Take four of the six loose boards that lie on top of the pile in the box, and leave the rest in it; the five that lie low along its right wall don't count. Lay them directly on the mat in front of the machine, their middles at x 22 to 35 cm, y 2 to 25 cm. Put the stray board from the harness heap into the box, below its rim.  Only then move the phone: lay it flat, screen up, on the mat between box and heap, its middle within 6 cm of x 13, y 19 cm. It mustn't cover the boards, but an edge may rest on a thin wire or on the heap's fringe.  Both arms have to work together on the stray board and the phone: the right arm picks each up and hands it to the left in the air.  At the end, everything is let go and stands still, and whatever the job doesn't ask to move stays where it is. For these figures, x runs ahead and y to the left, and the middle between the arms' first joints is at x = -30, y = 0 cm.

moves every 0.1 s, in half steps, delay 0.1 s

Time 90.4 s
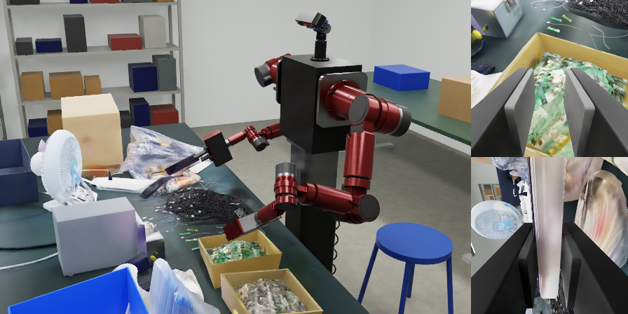C520 R457699797413537468535593513014e584668839 L500686599452564559577500564021e593657584

R500476500500500504490
R501464498498500508490
R501452498497500510490
R500462500496500507490
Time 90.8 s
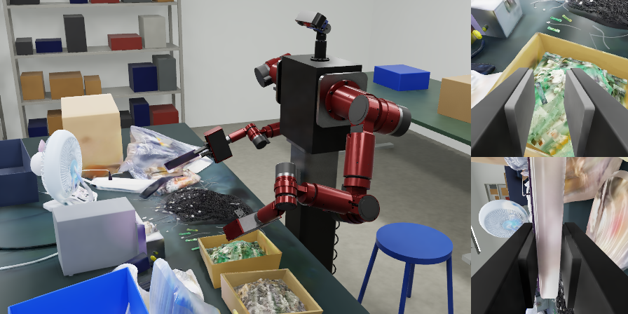C520 R457693797411533468531594512014e585668839 L500686599452564559577500564021e593657584

R500472500497498505490
R500484500
hold
hold
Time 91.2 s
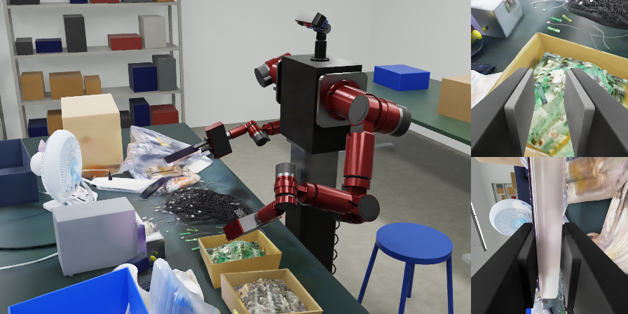C520 R457688797411530466528596510014e586667840 L500686599452564559577500564021e593657584

hold
R501488498498498503490 L499496518503500495523
R503478495497496505490 L499494534509500489523
R505464482498490508490 L498490561516500484507
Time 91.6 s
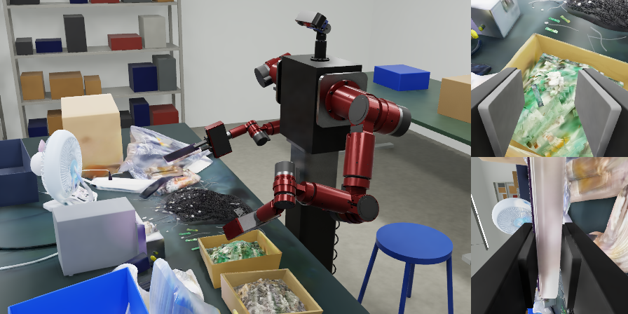C520 R458686797410528465526596510014e586667842 L500685601454565561577496564041e592657584

R507450472495484513490 L496486580520500477500
R511460456493476512490 L495484587521502475500
R517472441494472510490 L494482588523500476500
R519486428495466509490 L494484588524500474500
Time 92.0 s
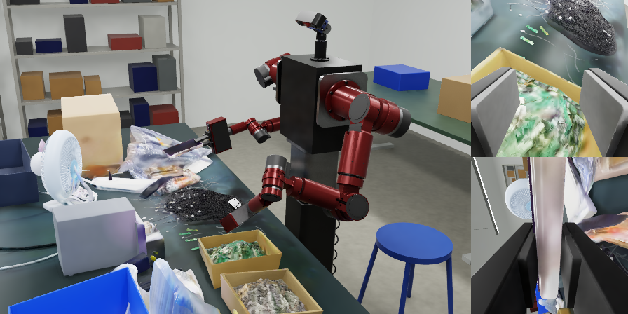C520 R460677788415518451516598508014e582666849 L499683618465562570574472561044e585657588

R521496418495462509490 L496484589524502472500
R521500420497462510490 L498484586525500471500
R523500421496462507490 L502484583526500469500
R524500424497462505490 L503488577527500467500
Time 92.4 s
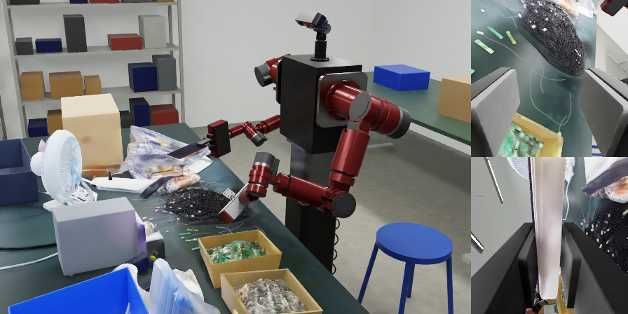C520 R465676771431511429508599507014e570667859 L499680637478554581564445554044e578658595

R526498425497462505490 L505490569529500468500
R528498429498462503490 L507490561529500468500
R529500431496462503490 L508492555528500465500
R529500431498462503490 L509494549528500465500
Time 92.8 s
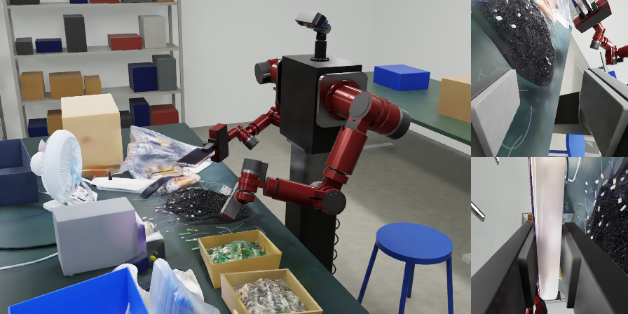C520 R472676754455506411505600505014e551666866 L501678651490539592546420539044e573659601

R528500433499462502490 L510496544527500467500
R528498433498462503490 L510496544527500467500
R528498433498462503490 L511494545530498466500
R529496431496462503490 L511494545529498468500
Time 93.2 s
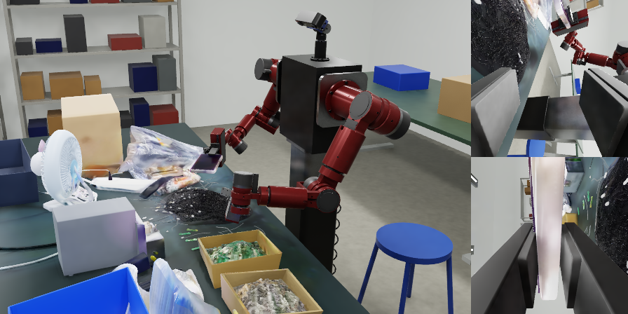C520 R479676739483504402503600504014e530664864 L503676661497520598523405520044e570660607

R527496430498462503490 L511498545527500467500
R527496430498462503490 L508498534521500475500
R529496431496462503490 L505498524514500483500
R526496437496466503490 L503500511508500490500
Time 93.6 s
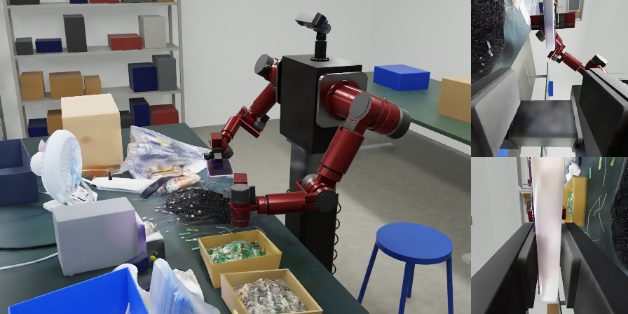C520 R487676724513502401501600502014e511662853 L505676669499502600502400502044e570662612

R522496444496470503490
R516496459497480501490
R509496471499488502490
R505498487500494500490
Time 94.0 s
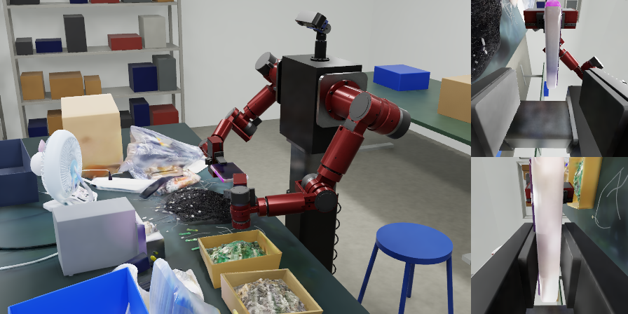C520 R491676714532500405500600500014e502661840 L505676670499500600500400500044e570662613

R500498496
hold
hold
L501498510
L501498519
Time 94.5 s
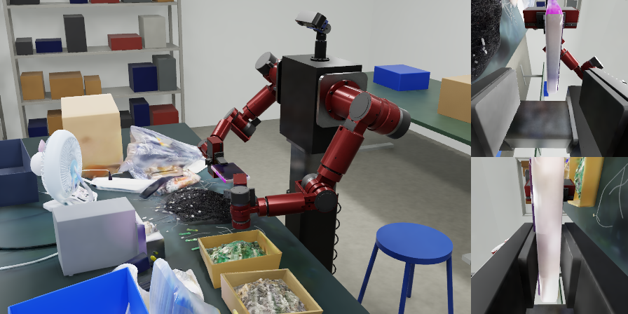C520 R491675713533500406500600500014e501660838 L505676670499500600500400500044e570662613

L503498536
L503496548
L504498550
L501500551
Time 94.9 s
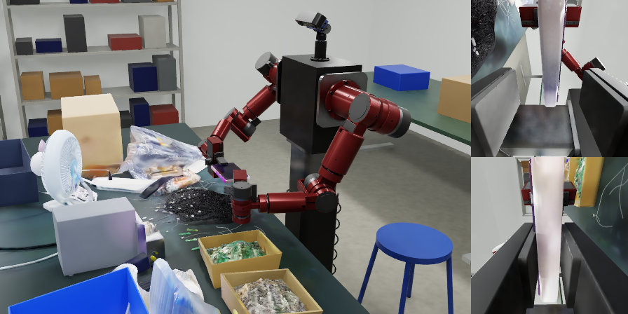C520 R491675713533500406500600500014e501660838 L506675678499500600500400500044e572665618

L501498539
L502498526
L500500512
hold
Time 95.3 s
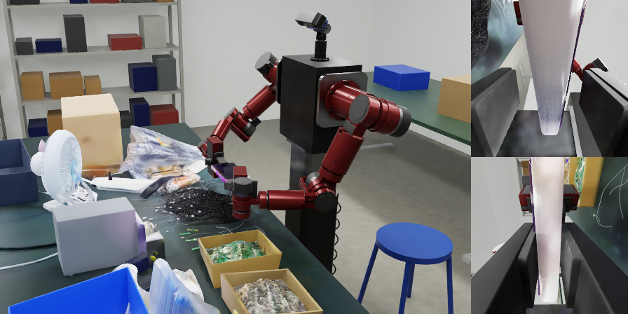C520 R491675713533500406500600500014e501660838 L506675685499500600500400500044e572666622

hold
hold
L500500500500500500460
L500500500500500500460
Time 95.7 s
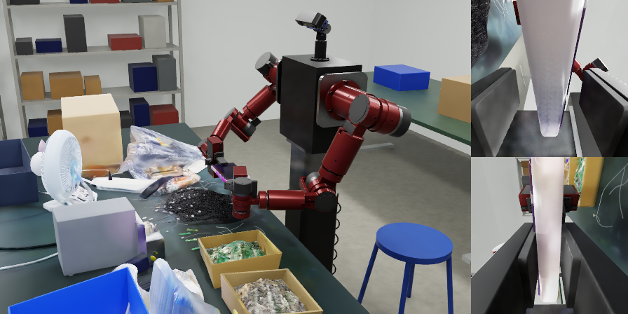C520 R491675713533500406500600500014e501660838 L506675685499500600500400500035e572666622

L500500500500500500474
L500500500500500500487
L500500500500500500487
L500500500500500500487
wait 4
R500500500500500500531
R500500500500500500531
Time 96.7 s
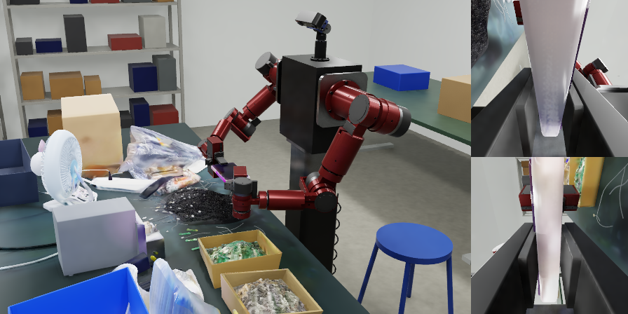C520 R491675713533500406500600500019e501660838 L506675685499500600500400500015e572666622

R500500500500500500519
hold
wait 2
R494500515
R491500529
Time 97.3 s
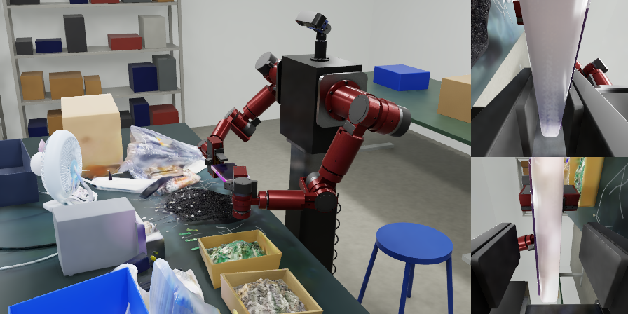C520 R491675714533500406500600500044e501660839 L506675685499500600500400500015e572666622

R479496550507502504500
R470492566515504506500
R464480565531508510500 L495500502497496498490
R463468557545512514500 L488500500494492494490
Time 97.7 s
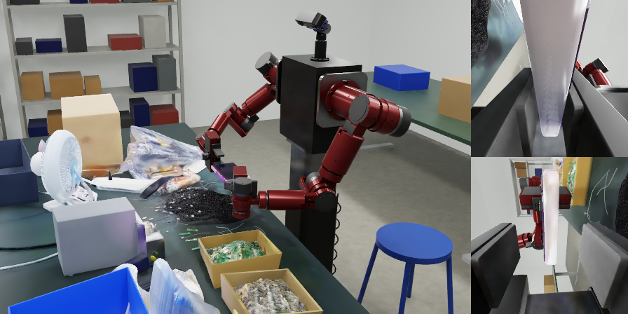C520 R487674724531510406498600510044e498654848 L505675685498501600499400501015e573667622

R469470544535510515500 L479502497490484490490
R475478532523506513500 L468504496484476487490
R488488514511502504500 L466506495481474485490
R494494503 L463504496479472484490
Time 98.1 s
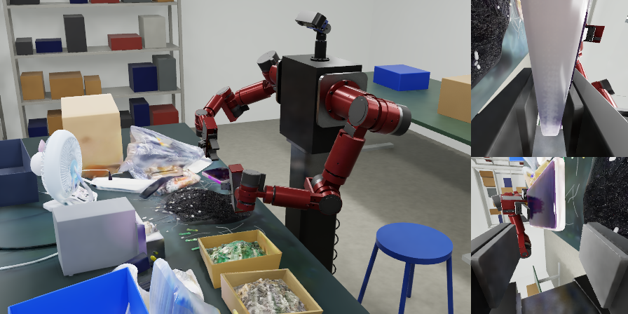C520 R482669732524534409492594533044e491639859 L499676685484512598490401510014e577670624

L461504496480470482490
L461504496482470483490
Re507512499 L463502496481472485490
Re509512500 L463502496479472484490
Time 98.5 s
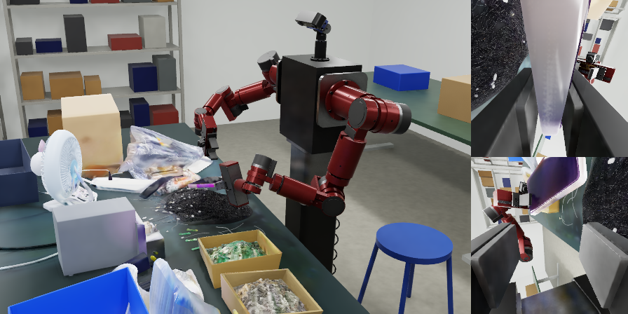C520 R482669733524534409491594533044e491638859 L490677683465530588472406521014e580672627

L468502496484468484490
L475504495487466486490
L486508492488466489490
L491510491490466490490
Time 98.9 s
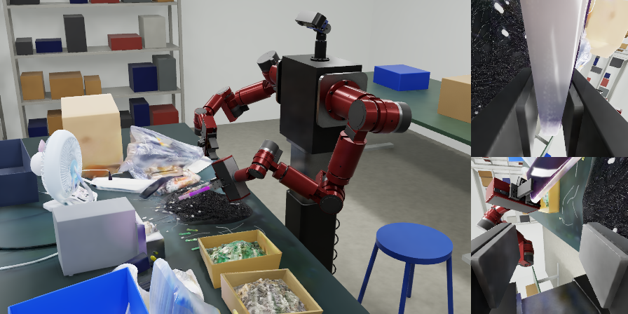C520 R482669732524534409491594533044e491639859 L483679681448547572455414524015e582673635

L502514488494462490490
L510514487497460494490
L519518486500462496490
L528522483502462497490
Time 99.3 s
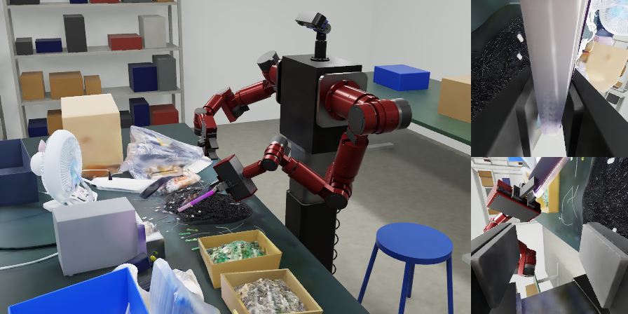C520 R482669733524534409491594533044e491640859 L483682676433554551445418513014e590676648

L533524482503460499490
Re507510499 L535524483503460499490e584500556
Re507510499 L535528483504460497490e577496543
L534528480501462498490
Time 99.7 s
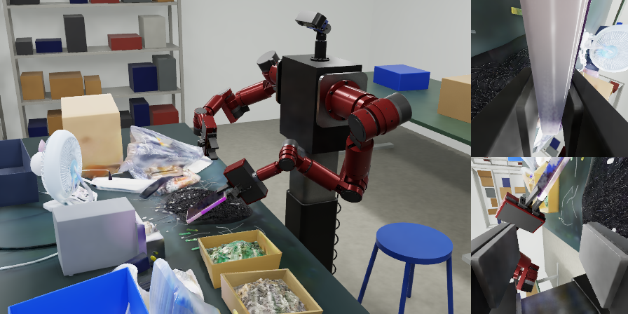C520 R482669733524534409491594533044e492640859 L489686671420553528444418495014e606676662

L538534482501470498490
L538536480504474497490e561492513
L535536483502486497490e546508480
L527530488498498499490
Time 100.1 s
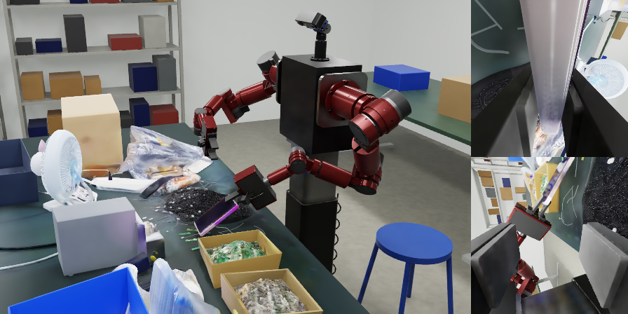C520 R482669733524534409491594533044e492641859 L496692666416553510446418481014e620674669

L518520487
L512516491
L505508496e505508478
Le502508480
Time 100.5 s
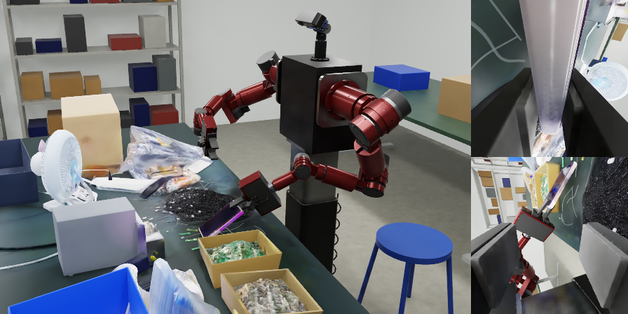C520 R482669733524534409491594533044e492641859 L500696664416554509446418481014e624675665

hold
hold
hold
L500502500500500500540
